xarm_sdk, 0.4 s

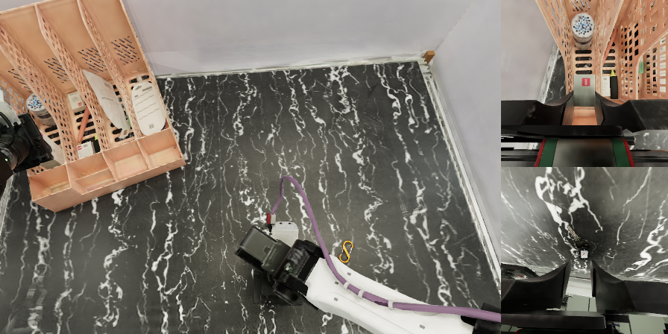R 161 -39 28, 1 13 -99, -10 -99 -13, 40. L 500 443 122, 71 21 -67, 28 -96 0, 34. Camera 156 4 750, 38 -3 -92, -8 -100 0
right.set_servo_cartesian([161.1, -39.5, 28.1, -172.8, 0.2, -5.6])
right.set_gripper_position(371)
left.set_servo_cartesian([499.9, 442.7, 121.6, -179.6, -47.7, 16.1])
left.set_gripper_position(322)

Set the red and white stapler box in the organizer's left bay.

right.set_servo_cartesian([159.2, -43.5, 16.2, -173.0, 0.5, -6.1])
right.set_gripper_position(368)
left.set_servo_cartesian([503.7, 443.9, 104.0, -179.5, -48.7, 16.4])
left.set_gripper_position(0)
